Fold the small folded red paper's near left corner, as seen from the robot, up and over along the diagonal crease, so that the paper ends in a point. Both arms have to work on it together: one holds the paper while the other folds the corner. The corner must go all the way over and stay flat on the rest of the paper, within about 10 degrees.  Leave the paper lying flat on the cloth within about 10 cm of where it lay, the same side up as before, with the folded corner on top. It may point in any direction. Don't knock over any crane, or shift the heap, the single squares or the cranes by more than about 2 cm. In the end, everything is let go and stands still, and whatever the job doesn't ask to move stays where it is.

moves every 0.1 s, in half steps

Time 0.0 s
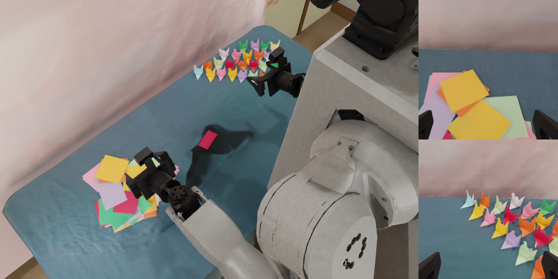C559 R537713448437535569573499568089e642706328 L448718365437538568573499568089e559706252

R493500493500484497490 L506500508497510500500
R485502489501468493490 L512502517493522502500
R485504489502462489484 L515504519490528502500
R488506492504464487490 L514502521492526503500
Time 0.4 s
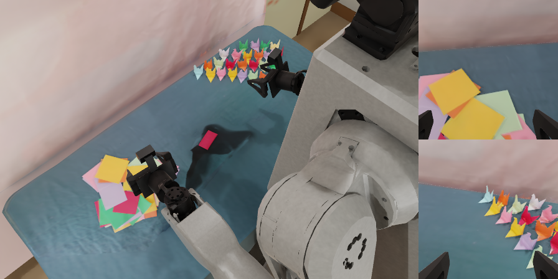C559 R534714445426538555558497581071e649705336 L450719367447541574582502557089e552706247

R478508485504462490485 L518504528492526503500
R475512483502462491490 L522508529492526503500
R474516481502462491485 L527512530492528503500
R474514484504462490490 L525514529492526503500
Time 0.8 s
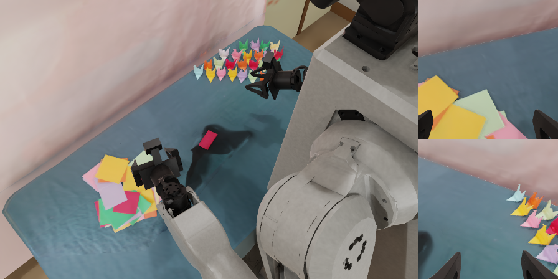C559 R529717439416543533534494594050e657703352 L456720373461543581591505541089e542706242

R470518483504462490485 L527516530490526502500
R470518483504462490490 L528518531490526502500
R468522481502462491485 L530520533492526503500
R468524481502462491490 L528522531492526503500
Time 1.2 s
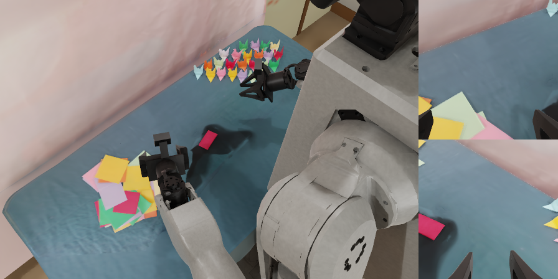C559 R522721433413548509507493600030e660702368 L463724380477548585597507523089e531706240

R468526484505464491485 L532524533492526503500
R468526484505464491490 L531524534492526503500
R468528484504462493486 L531526534492526503500
R467530489504462493492 L528526534493526505500
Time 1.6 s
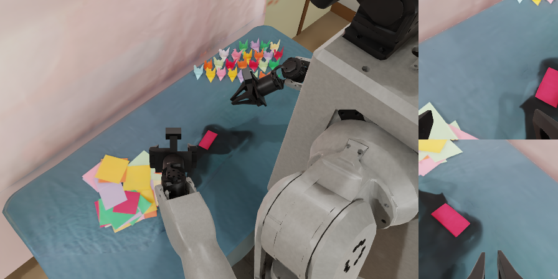C559 R515727426416552485479494598008e657700383 L471729386492552585600509503089e520706241

R469532493505464491489 L528526534493526505500
R469530493505464491494 L530528533492526503500
R470530491504464493500 L528528531493524505500
R469530493504464493500 L527528533493524505500
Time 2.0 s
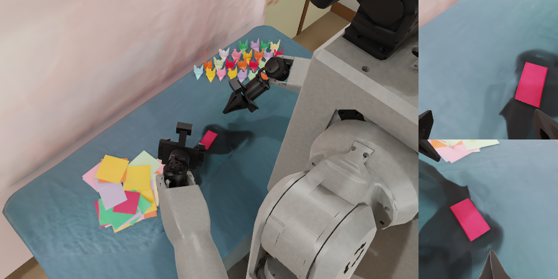C559 R509735420426557464453495588000e649700396 L479735393507556582598510484089e511706245

R470530494504464493500 L525528532492526503500
R473526497504466493500 L521524530493524505500
R482512508504480496500 L505512521496514504500
R483510509503484497500 L505512515497512503500
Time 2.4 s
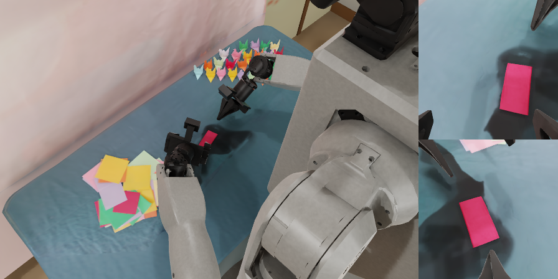C559 R505739418438561451436497577000e639699405 L484739398518559578595511470089e503706250

R487514499503480497500 L510516515496514502500
R490522493503478494500 L513518515494516503500
R489508500501486499500 L505508513497510503500
R489504509501488499500 L500504511497508503500
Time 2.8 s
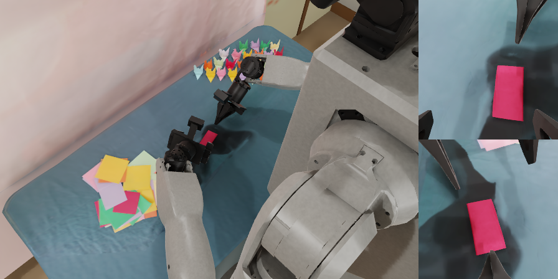C559 R503742415446562443427499568000e633699408 L487741400525561575591511461089e499706254

R495508506503486497500 L503508508496510502500
R496512502501486496500 L505510510496510502500
R492508500500486497500 L503508511497510503500
R492510500501484499500 L505510510496510502500
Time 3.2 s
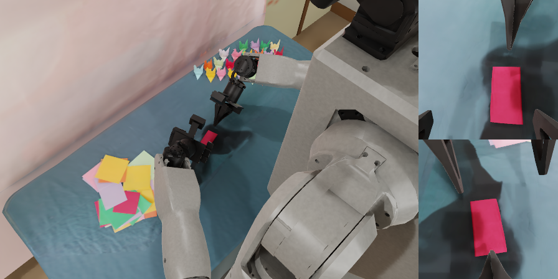C559 R502744414454563438420501560000e629699411 L489743402530563572588510454089e496705256

R495506506503490500500 L503506506497506500500
R498500509 L496502504
R503502506
R506504505
R506504505
R505504507
R504504504
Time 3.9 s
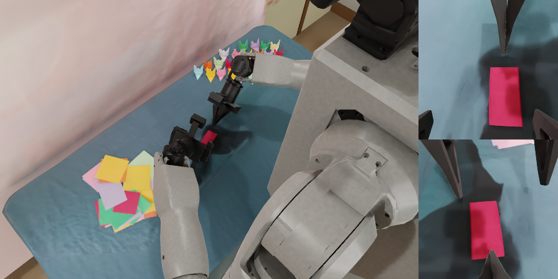C559 R501744414456564437418500558000e626699411 L489744402531564571588510453089e495705257

R501502501
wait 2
R495506490 L500506500
R489512479 L501512501500502500500
R483520471 L501520501
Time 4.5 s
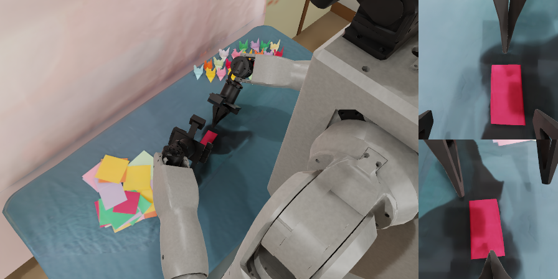C559 R500746413456564438418500557000e626699411 L488745402531564570587510452089e495705258

R482524467 L503526503
R486516476 L501518501500502500500
R495510490 L504510501
R499512499 L500506503
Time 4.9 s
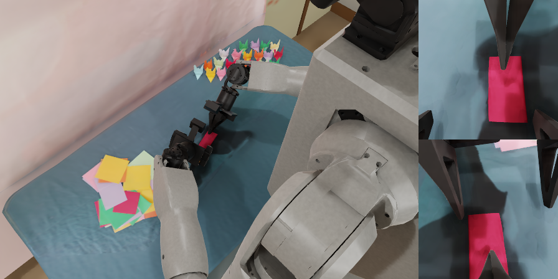C559 R498748409456564437418500557000e624701409 L488749402532564570587510451089e495706258

R503518503 L500506503
R507520501 L501506501
R507518501 L503506500
R507516501 L504504501
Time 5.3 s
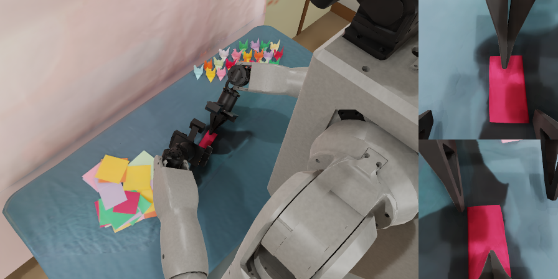C559 R498751410456564437418499557000e624701409 L488750402532564570587510451089e495706258

R507518501 L501504501
R509524502 L501504501
R510526501 L501504501
R509526502
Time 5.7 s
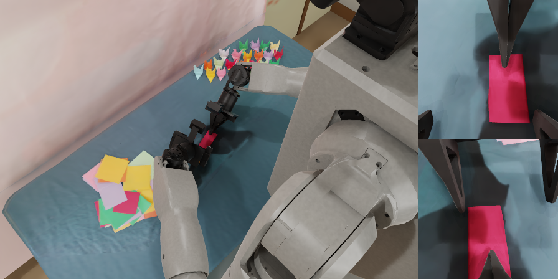C559 R498751410455562436417498556000e624701409 L488751402532564570587510451089e495706259

R509524502501504496500
R509524502503504494500
R510526501503504494500
R510524501503504494500
R509524502503504494500
R508524500503502494500
R507524501503502494500
R507524501503504494500 L502500504
R510524501503504494500 L499496510
R509524502503502494500 L496496510
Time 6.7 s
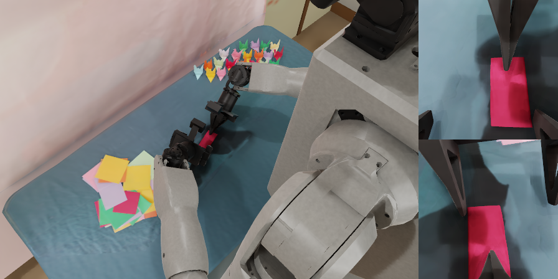C559 R498751410455562436418499557000e624701408 L488751403532564570587510451089e495706259

R509524502 L493496507
R508524500 L489496503
R508524500 L487494505
R508524500 L487484505
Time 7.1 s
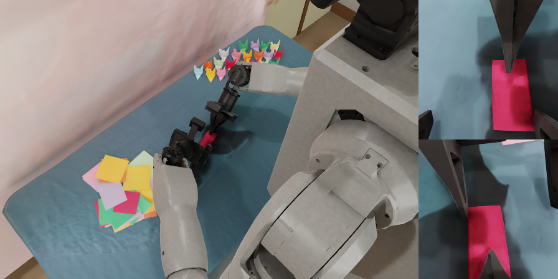C559 R498751410455562436417499556000e624701408 L488751404533564569586510450089e495706260

R509524502 L487474505
R510524501 L498470496509500514500
R510524501 L512466487517500526500
R511524500 L513480482518500530500
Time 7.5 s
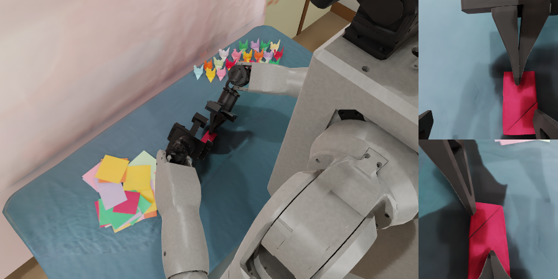C559 R498751410455562436418498557000e624701408 L487744406523561575585525453089e495706258

R511524500 L514506473514502526500
R511524500 L502518486506502514500
R511524500 L487510499
R511524500 L482498513
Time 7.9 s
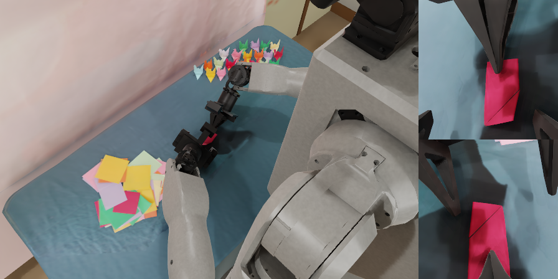C559 R498751410455562436418498557000e624701408 L489748402520561577582533453089e496705254

R511524500 L474486525
R511524500 L483482530
R511524500 L493484531
R511524500 L492486523
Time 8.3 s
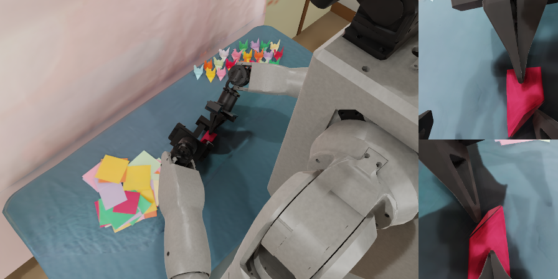C559 R498751410455562436418498557000e624701408 L486746408519561577582534453089e495706259

R511524500 L494492519
R511524500 L494498516
R511524500 L492500517
R511524500 L495498512
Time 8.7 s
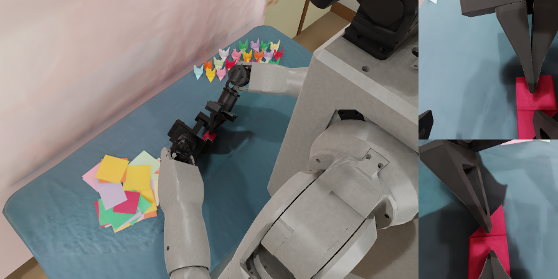C559 R498751410455562436418498557000e624701408 L486746411519561577582534453089e495706262

R511524500 L496500507
R511524500 L497508503
R511524500 L499512501
R511524500 L499512501
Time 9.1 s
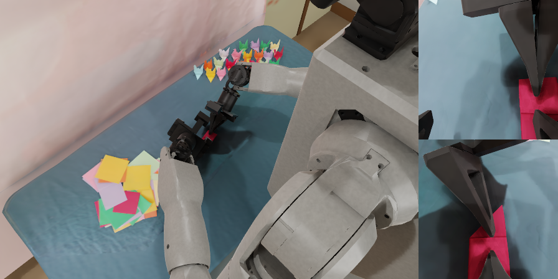C559 R498751410455562436418498557000e624701408 L485747412520560578581534453089e495707263

R511524500 L499510501
R511524500 L497510500
R510524498 L499510499
R510524498 L499510499
R510524498 L499510499
R510524498 L499510499
R510524498 L498510496
R511524500 L498510496
R503504494 L499496499
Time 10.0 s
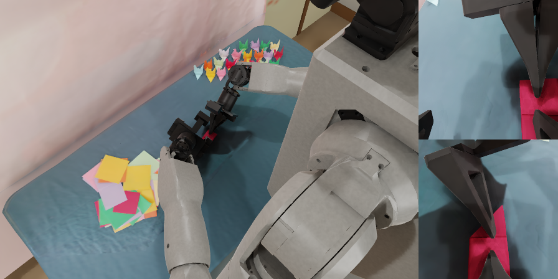C559 R498751410455562436418499557000e624701409 L485747412520560578582534453089e495707263

R494484492 L499482501
R494472492501502496518 L498466493
R497464494500500500518 L495450487
R505450507499500501540 L495440479
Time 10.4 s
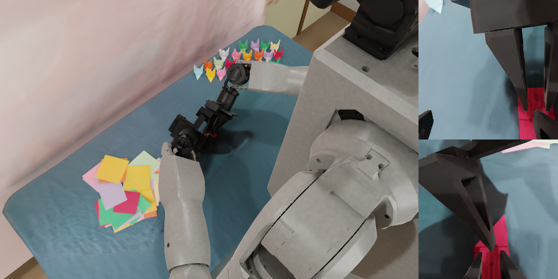C559 R498746408456564437418500557022e624700409 L486740412519560578582534453089e494706262

R514440521500500500538 L485442469
R520438532503502500540 L486450462
R523440535503502500540 L496458458
R517460526500500500530 L499476466
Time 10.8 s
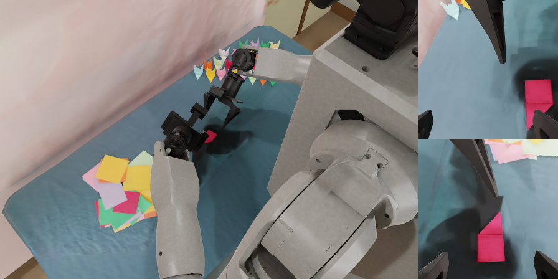C559 R502735414456564437418500558081e628698413 L482730406518560578581536454089e491704257

R509478517500500500514 L502490477
R505488510 L499494486
R506490505 L501492487
R507488507 L499492486
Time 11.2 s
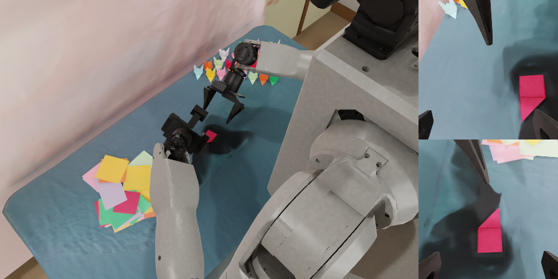C559 R503733416456564437418500557089e629696414 L483729404518560578581535454089e490703255

R505490507 L500490489
R503494506 L498496490
L501498493
L503498494
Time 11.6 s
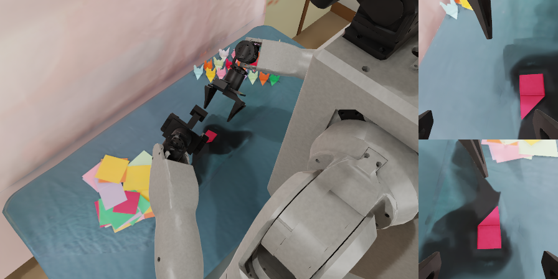C559 R503732417456564438418500558089e630696415 L483728404518560578581535454089e490702254

L503498494
L500498497
hold
hold
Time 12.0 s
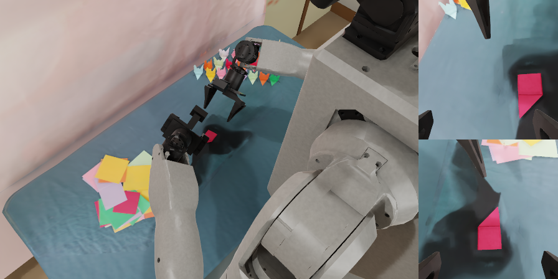C559 R503731417456564437418500558089e630696415 L483728403519560578581535453089e490702254

hold
hold
hold
hold
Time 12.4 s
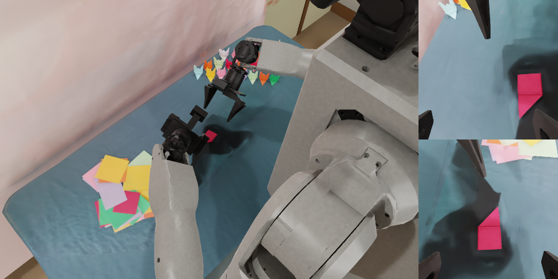C559 R503731417456564437418500558089e630696415 L483728403519560578581535453089e490702254

hold
hold
hold
hold
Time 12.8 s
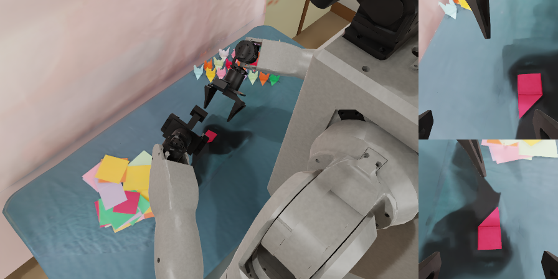C559 R503731417456564437418500558089e630696415 L483728403519560578581535453089e490702254

hold
hold
hold
hold
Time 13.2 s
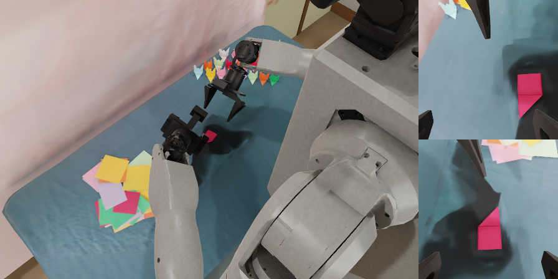C559 R503731417456564437418500558089e630696415 L483728403519560578581535453089e490702254

done
